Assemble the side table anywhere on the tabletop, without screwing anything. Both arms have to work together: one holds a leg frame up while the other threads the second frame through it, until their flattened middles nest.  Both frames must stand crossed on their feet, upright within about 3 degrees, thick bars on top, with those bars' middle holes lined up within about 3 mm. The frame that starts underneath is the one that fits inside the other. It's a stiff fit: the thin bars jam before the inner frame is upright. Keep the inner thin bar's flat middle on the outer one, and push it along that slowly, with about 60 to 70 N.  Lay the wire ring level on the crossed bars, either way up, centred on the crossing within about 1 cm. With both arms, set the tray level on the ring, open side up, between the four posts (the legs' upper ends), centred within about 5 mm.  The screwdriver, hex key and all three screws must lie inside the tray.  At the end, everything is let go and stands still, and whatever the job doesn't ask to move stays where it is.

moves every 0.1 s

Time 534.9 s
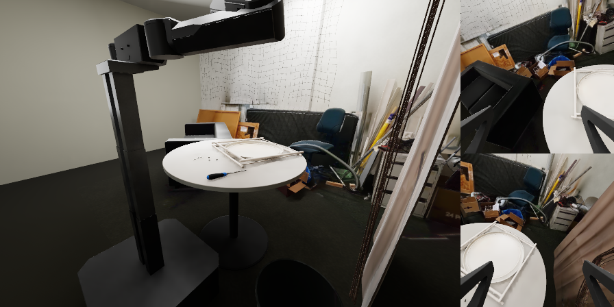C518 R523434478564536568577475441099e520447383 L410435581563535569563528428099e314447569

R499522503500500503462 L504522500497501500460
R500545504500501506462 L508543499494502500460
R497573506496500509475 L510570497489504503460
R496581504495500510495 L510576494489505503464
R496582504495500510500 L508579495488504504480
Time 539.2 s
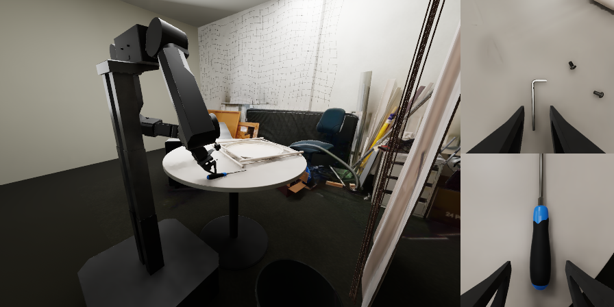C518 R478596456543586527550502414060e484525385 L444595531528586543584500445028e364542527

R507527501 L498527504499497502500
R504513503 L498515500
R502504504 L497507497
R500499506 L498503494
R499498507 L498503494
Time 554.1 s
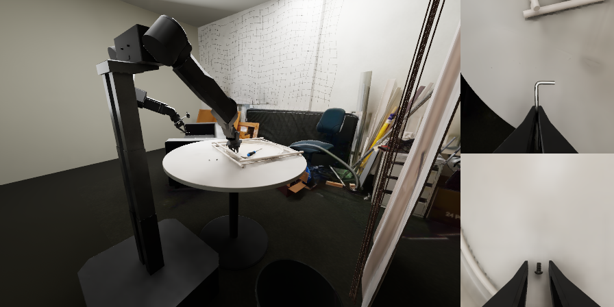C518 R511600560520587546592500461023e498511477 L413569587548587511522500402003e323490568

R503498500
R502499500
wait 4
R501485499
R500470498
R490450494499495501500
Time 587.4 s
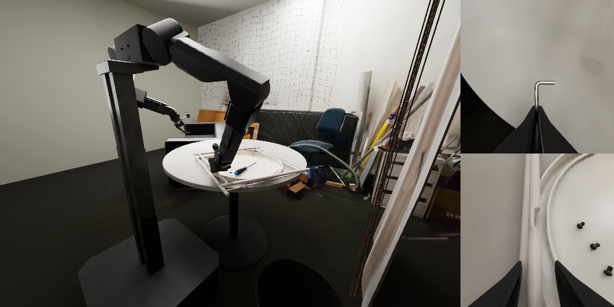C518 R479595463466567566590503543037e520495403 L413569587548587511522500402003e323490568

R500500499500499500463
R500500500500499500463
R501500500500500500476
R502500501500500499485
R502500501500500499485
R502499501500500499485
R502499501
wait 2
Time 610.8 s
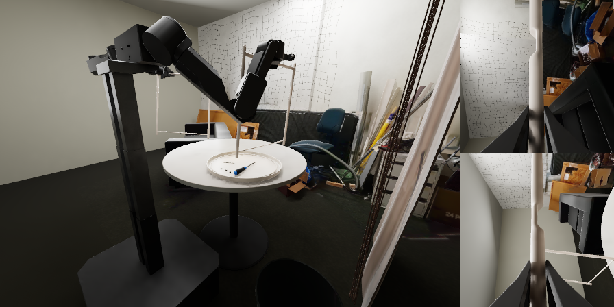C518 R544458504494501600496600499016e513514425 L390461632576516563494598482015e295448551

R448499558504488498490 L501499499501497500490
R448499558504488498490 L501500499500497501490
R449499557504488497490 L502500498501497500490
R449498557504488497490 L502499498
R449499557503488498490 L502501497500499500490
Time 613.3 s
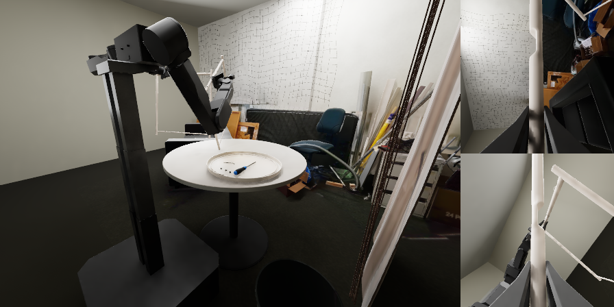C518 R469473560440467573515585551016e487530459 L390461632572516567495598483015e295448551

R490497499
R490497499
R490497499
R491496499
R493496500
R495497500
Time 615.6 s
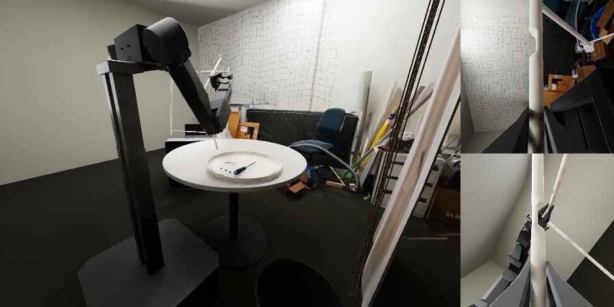C518 R466473559439466571513584552016e486530459 L423458625571516569495598483015e315441569

R503497508 L545503487
R503498511497500500490 L545504487501502500490
R503499513496500501490 L544505487
R503498516496500501490 L543507488502501500490
R502497518496499502490 L542508489
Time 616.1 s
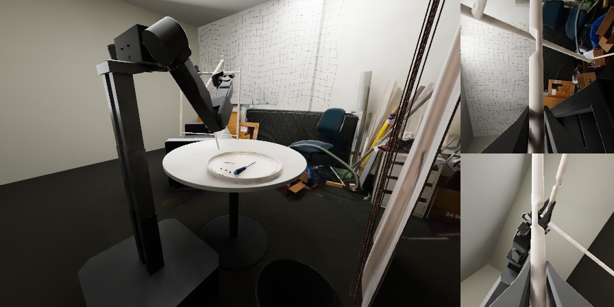C518 R469471563440469574514587548016e489527462 L444461618572515568495598483015e333439579

R502495526494499502490e510483519 L541509490
R501494531493499503490e510480524 L540510492
R502494538492499502490 L534511494
R505494543491499503490 L529513495
R506498546491499504490 L515514500
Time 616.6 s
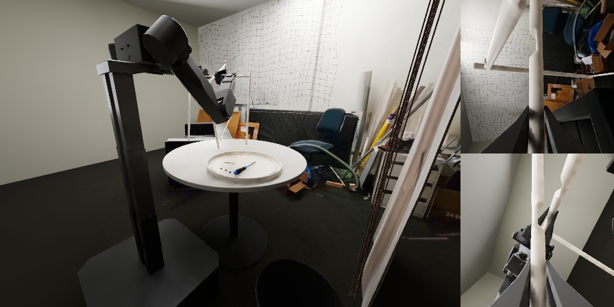C518 R473468577441477577512592537016e494518473 L461467611573515566495598483015e351441585

R506501545491499503490 L506514503
R502506537491499503490e506474523 L500510506501498501490
R502507530492499503490e507477517 L499506507500499501490
R499507516495499501490 L501500505
R501505508 L500497505
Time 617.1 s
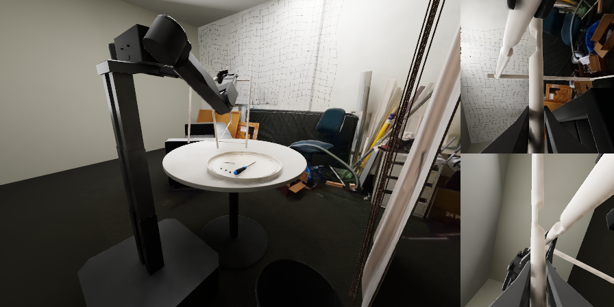C518 R475469592441484579509596526016e497506482 L463473611573516566494598483015e353443586

R498502503 L500497506
R497501502 L500496506
R497501502 L500497505
R496500502 L500497505
R496500501 L500497504
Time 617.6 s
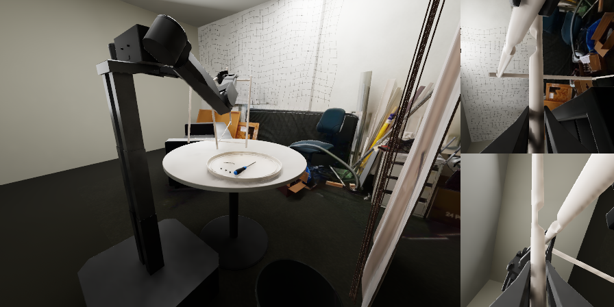C518 R475469593441484579508596526016e497506483 L462473611573516567494598483015e353443586

R497500501 L500497502
L501497501
L501497500
L501497500
L501497499
L501498499
R500501499498500500490 L500498500
R500502497497500500490 L499498501500500499490
R500501497497500500490 L499498501
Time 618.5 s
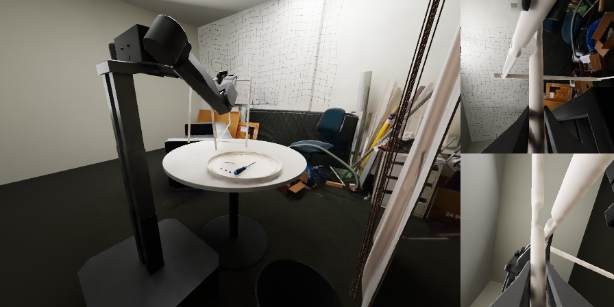C518 R474470593441486579507597523016e496506483 L462473612572516567494598483015e353443586

R500499497497500500490 L500499502499500499490
R502502498496500500490 L500500502
R503502498496500500490 L500500503498499499490
R503501498497500500490 L499502502
R504500498497501499490 L500502501498500500490
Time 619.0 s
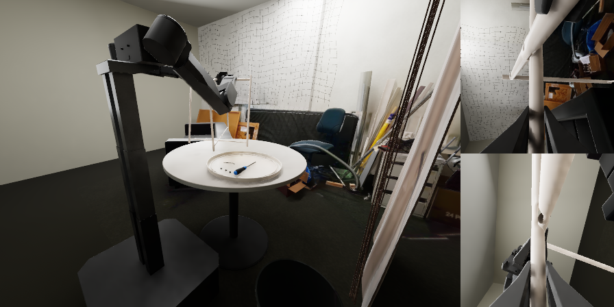C518 R474472593441489580504599516016e496506483 L463472613573516567495598481015e353443586

R504500499496501499490 L500503500
R504502499496501499490 L500502501497500500490
R504502498496500499490 L500501502
R504504498496500500490 L500501502498500500490
R504504498496501500490 L498501503
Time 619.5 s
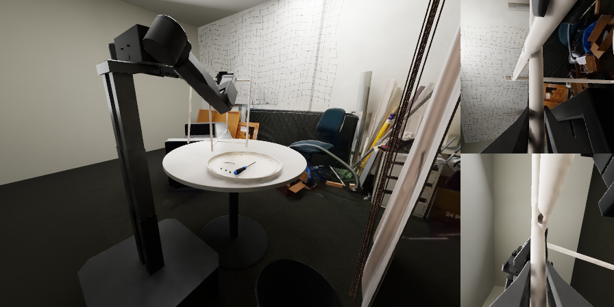C518 R473473594441493580502599510016e497505483 L463474613573519566494598479015e353443586

R504506498496501500490 L496501502498499500490
R504507498496500499490 L496501499
R505508498496500499490 L497500496
R506509498496501499490 L501500495
R506511498496501500490 L504501495
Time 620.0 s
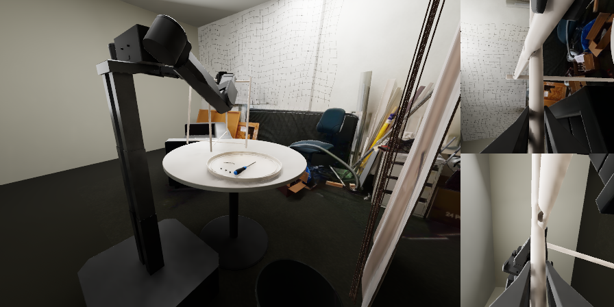C518 R473473594441496580502600507016e497505484 L462475613571521567493597477015e353443586

R506512498496501500490 L505501498
R506512498496501500490 L506501500
R506513498496501499490 L503501502
R506514498496501499490 L499501504
R506514498496501499490 L497500502501500499490
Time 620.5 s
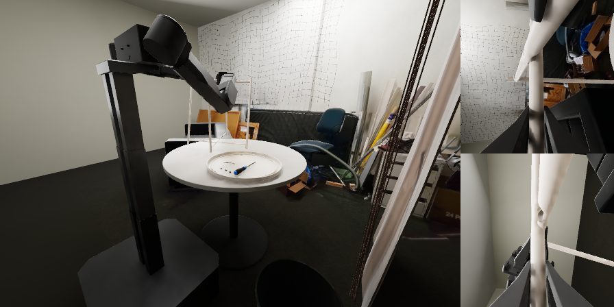C518 R473474594441497581501600505016e497505484 L463476613572521566493597477015e354444586

R506515498496501500490 L495501500502500499490
R506516498496501500490 L496500499502500498490
R506517498496501499490 L497500498503500498490
R506519498496501499490 L497501499503499499490
R506521498496501500490 L498501499503500499490
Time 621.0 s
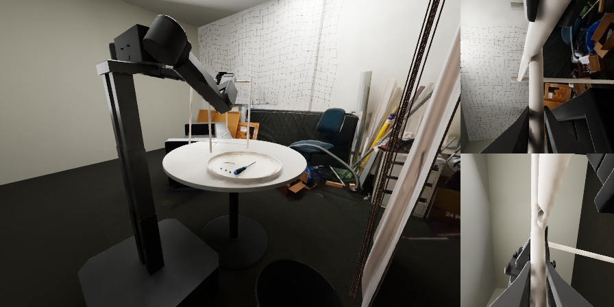C518 R473474594441497580501600505016e497505483 L463476613572516567495598482015e354445586

R506523498496501500490 L498502499504500499490
R506524498496501500490 L497504501504500499490
R506523498495501500490 L498504500
R507522498495501500490 L497503500
R507520498495501499490 L498500500
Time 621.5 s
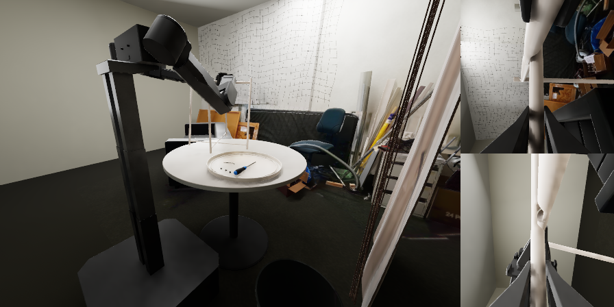C518 R473476593441496580501600506016e497506483 L463477613573512567496599486015e355446586

R507520499495501499490 L498499500
R507519498495501499490
R507519498495501499490
R506517499496501500490 L499498501
R506514499497501500490 L499496501
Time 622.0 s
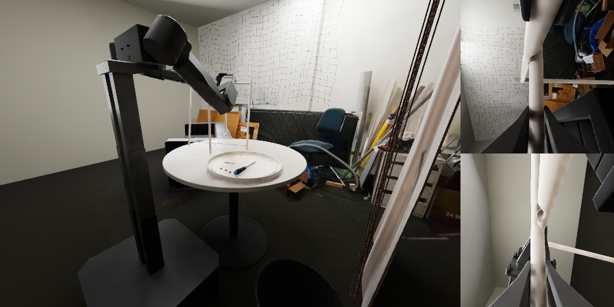C518 R473477593440497580502600505016e497506483 L463478613573513567495599486015e355447586

R505511499497501500490 L499495501
R505510499 L499495501
R504509500 L499495502
R504509500 L499495502
R503508500 L499495502
R504508500 L497495502
R505508500 L494495502
R505508500 L492495503
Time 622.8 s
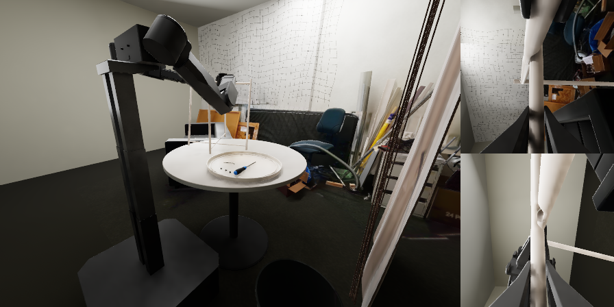C518 R473477592439498580502600504016e497506482 L463478612574513566495599486015e354447586

R507508500 L491495505
R509509501498502501490 L493495504
R510508501498503501490 L495495504
R510508502498503501490 L496495504
R510508501498503501490 L496495504
R510508501498503501490 L496495504
R510508501498503501490 L497495504
R510508501498503501490 L497495504
R510508501498503501490 L497495503
R511507501498503501490 L496498503
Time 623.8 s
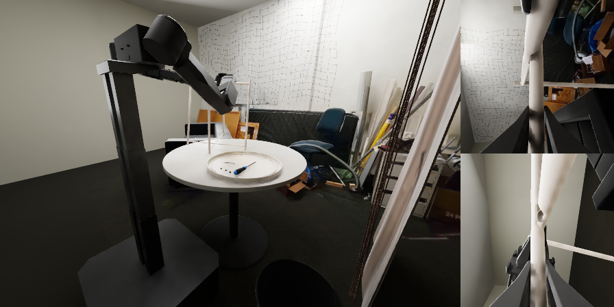C518 R472477592439498579502600505016e497506482 L461478612574513566495599486015e353447586

R512505501498503501490 L495501504
R513505501498503501490 L494501504
R514503501498503501490 L494504504
R514502500 L493505504
R514502500 L493505504
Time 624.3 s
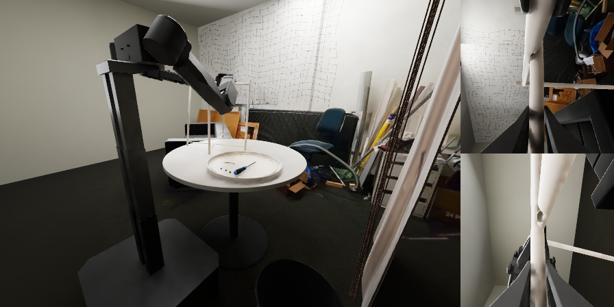C518 R472478592439499579502600503016e497506482 L461479612574512566496599487016e352447586

R514501501 L494504504
R515500501 L494503504
R515500501 L495503504
R515500501 L495503505
R515500501 L495503504
R514500501 L495502504
R514500501 L495502505
R514500501 L495502505
R514498501 L495505504
R514497501 L495507504
R514496501 L495509504
R514494501 L495510505
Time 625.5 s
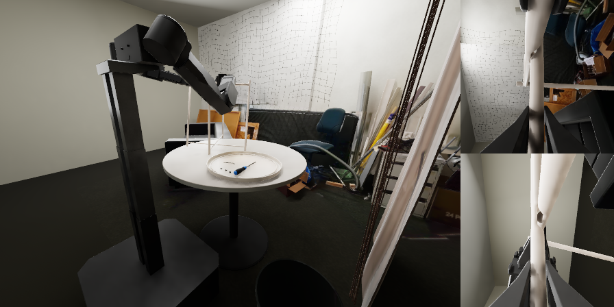C518 R472478592439500579502600502016e497506482 L461480612574511566497599487016e352448586

R514493501 L495509505
R513493501 L495508505
R513492501 L495507505
R513492501 L495507505
R513492501 L495507505
R513492501 L495507505
R513492501 L495507505
R513492501 L495507505
R513492501 L494507505
R514492501 L494508506
R514492501 L493508506
R515492501 L492508506499498502490
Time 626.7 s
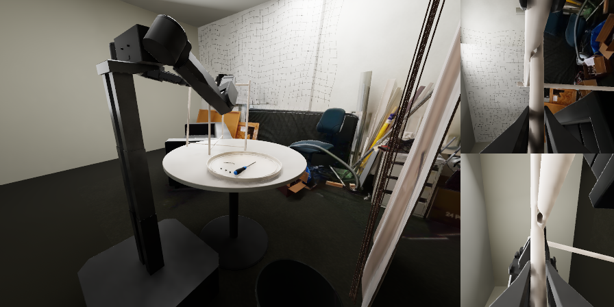C518 R472479592439500579502600501016e498506482 L460480612575511566497599487016e352448586

R516492501 L492509506499498502490
R516492501 L491509506499498502490
R516493501 L491509506499497502490
R516493501501503500490 L492509506499497502490
R516493501501503501490 L492509506
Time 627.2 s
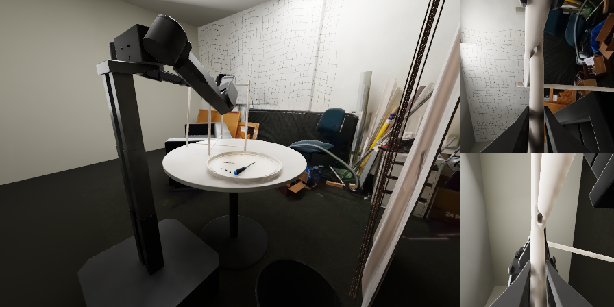C518 R473479592438500579502600501016e498506482 L460480612575511566497599487016e352448586

R516493501501503501490 L493509506
R515493501501503501490 L493508506
R515492502501503500490 L493508506
R515492502501503500490 L493508506
R514492501501503501490 L493508506
R514492501501503501490 L493508506
R514492501501503501490 L493508506
R515491501501503500490 L493508506
R515491501 L492508506
R516492501501503501490 L491508506
R517492501501503501490 L490507506
R513489501 L494506504
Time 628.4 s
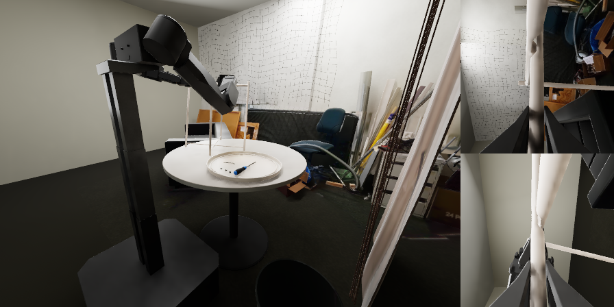C518 R474480592439501579502600500016e498506481 L459481612574512566496599487016e351448586

R513489501502502501490 L495505504
R513489501502502501490 L495505504
R514489501502503500490 L495505504
R514489501502503500490 L495505504
R513488501502503501490 L495505504
R513488501502503501490 L496505504
R513488501502503501490 L496505504
R513490501502503501490 L496503504
R512491501502503500490 L497501504
R511491502502503500490 L498498504
R510491502502503500490 L499496503
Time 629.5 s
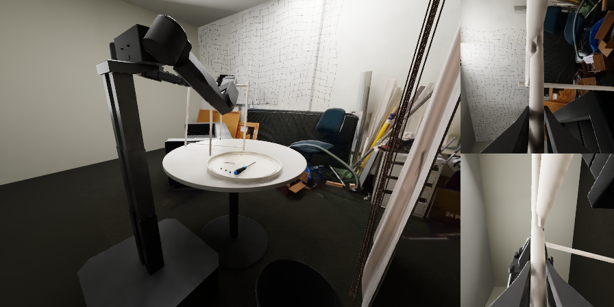C518 R474480592439501579502600501016e498506481 L458481612574512566495599487016e350448586

R509493502502502501490 L500494503
R508493502502502501490 L501493503
R506494502 L503492502
R505495503 L505492502
R504496503 L507491501
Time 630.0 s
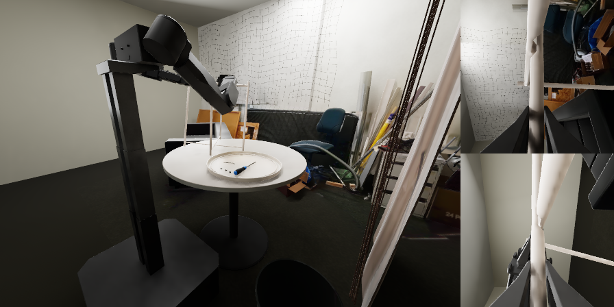C518 R474480592439500579503600501016e498506481 L459480612573514567494599486016e351447586

R502496503 L509490501
R502496502 L508491501
R501496502 L507491501
R501496502 L506491502
R501496502 L506491502
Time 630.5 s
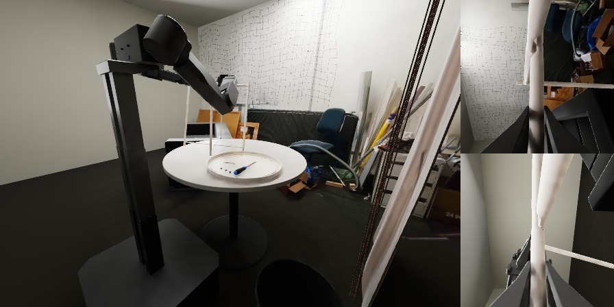C518 R475479592440500580503600502016e498506481 L459480613572514567494599485016e351447586

R500497501 L505491501
R500497501 L504492501
R499497501 L502493501
R498499501 L501495501
R497499501 L500496501
R497499501 L500496501
R496497502 L501499499
R496495503 L501502497
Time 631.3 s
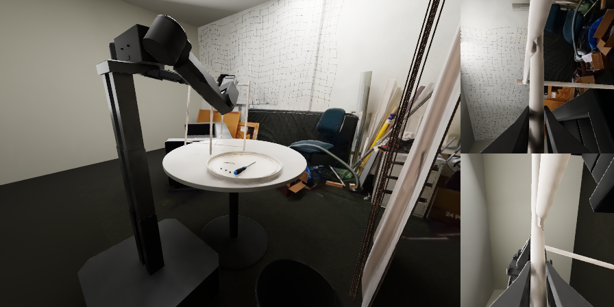C518 R476478592441499581502600503016e498506481 L460479613573514567495599486016e352447586

R495492504 L501506494
R494491505 L501511492
R493491505 L501517489
R493490505 L501520486
R492488505 L502520485498503502490
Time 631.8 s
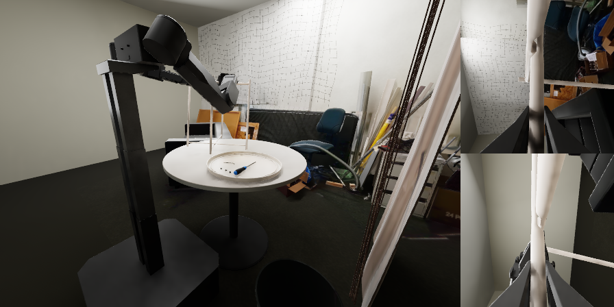C518 R476478593441500581502600501016e498505482 L460479613571510570498599487016e353448586

R492486506 L502521484498503502490
R492487505 L502520485498503503490
R492488504 L503520485498503503490
R493489503 L503518485498504504490
R493489503 L503517485498504504490
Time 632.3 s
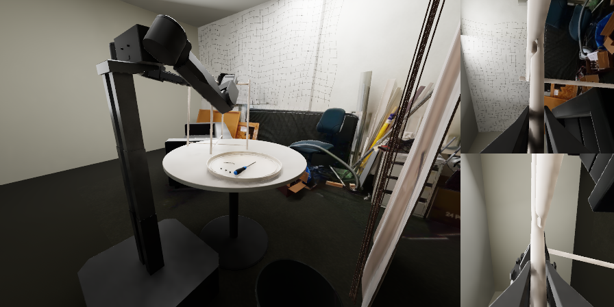C518 R476478593442501581502600500016e498505482 L460479613570509571499599488016e354448586

R493491503 L502513486498504504490
R493493503 L502509487498504503490
R494493503 L502510487498504503490
R494495502 L501508488498503503490
R494498501 L501506490498503503490
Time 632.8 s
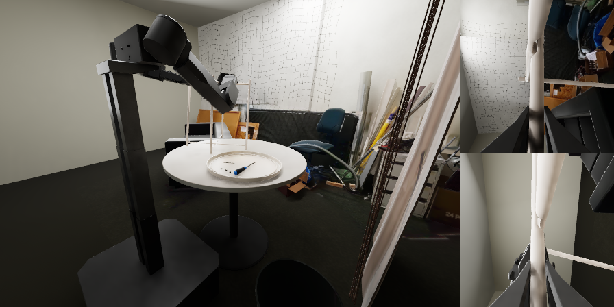C518 R476477593442500581502600502016e498505482 L460478613570511570498599487016e354448586

R494499501 L501505490499503502490
R495501500 L501505492499504502490
R495502500 L501504493499504502490
R494502500 L500504494
R494500500 L499505493
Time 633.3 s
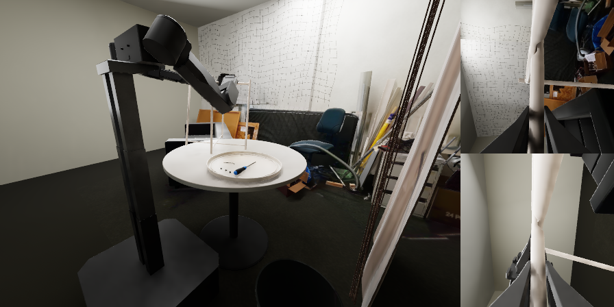C518 R476477593442499581502600503016e498505482 L461478613572512569497599487016e353447586

R494501500 L500506492
R493501500 L499506492
R493501500 L499506493
R494501500 L499506493
R495500500 L499505494
R496500500 L500505494
R497500501 L500505495
